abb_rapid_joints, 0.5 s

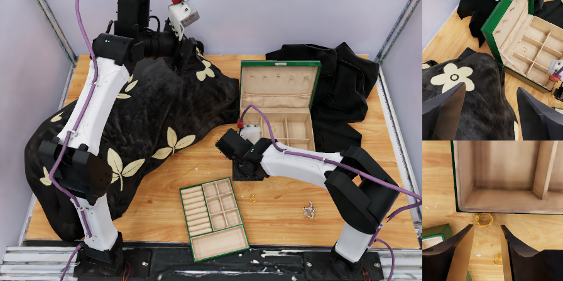R joints 49 101 62 -33 20 45, 255 -62 30, 45 -1 -89, 1 -100 1, 34. L joints -16 108 120 -45 43 24, 445 73 330, 40 -81 -42, -89 -45 1, 61. Camera -147 11 952, 49 3 -87, 1 -100 -3
T_ROB_R: MoveAbsJ [49.4,101.2,62.1,-32.6,20.4,45.3], vmax, fine, tool0;
T_ROB_R: g_MoveTo 33.6;
T_ROB_L: MoveAbsJ [-16.0,107.9,119.6,-45.3,42.7,24.0], vmax, fine, tool0;
T_ROB_L: g_MoveTo 60.6;

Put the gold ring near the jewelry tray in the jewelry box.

T_ROB_R: MoveAbsJ [49.3,103.6,60.8,-28.6,20.2,45.4], vmax, fine, tool0;
T_ROB_R: g_MoveTo 34.4;
T_ROB_L: g_MoveTo 60.5;
